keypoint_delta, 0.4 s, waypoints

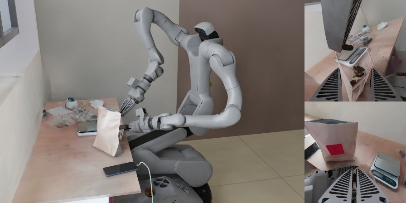R -175 691 1690, -58 67 -46, -65 -5 76, 9. L -199 790 1691, -82 35 46, 58 42 70, 87. Base. Camera 834, 0 34 94, 100 0 0

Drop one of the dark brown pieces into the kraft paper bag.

R476472494550465439545468418 L500500500498498497503502503 B500500500
